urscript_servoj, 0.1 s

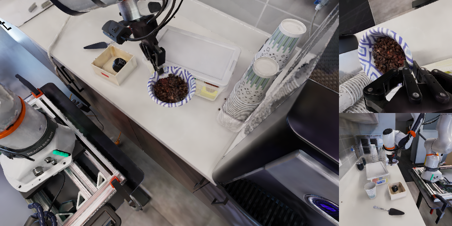R joints 9 -7 -17 -152 -41 136 39, 390 -111 172, -8 -42 -90, 21 88 -43, 14. Camera 128 -406 636, 33 32 -89, 68 -73 -1
servoj([0.1551, -0.1286, -0.2952, -2.6582, -0.7209, 2.3670, 0.6722])
rq_move(216)

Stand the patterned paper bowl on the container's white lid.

servoj([0.2084, -0.0080, -0.2606, -2.4399, -0.5943, 2.2509, 0.5898])
rq_move(255)
